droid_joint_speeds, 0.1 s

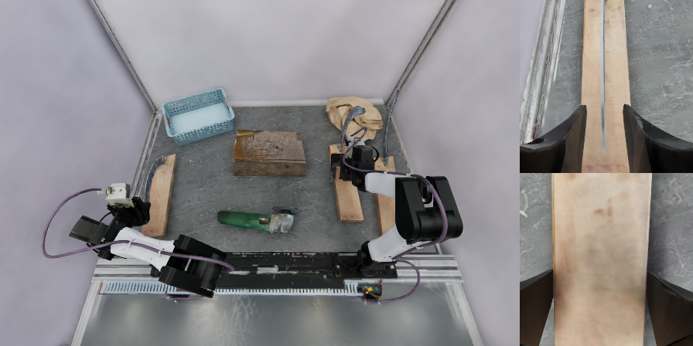R joints 1 93 36 11 2 1, 363 -294 19, 70 0 -71, 0 -100 0, 86. L joints 73 45 25 -32 59 48, 181 436 129, 92 5 -40, 5 -100 0, 35. Camera -113 13 855, 49 3 -87, 1 -100 -3

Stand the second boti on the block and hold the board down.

[0.00, 0.00, -0.01, 0.01, 0.00, 0.00, 0.00, 0.00, 0.00, 0.00, 0.00, 0.00, 0.00, 0.60]
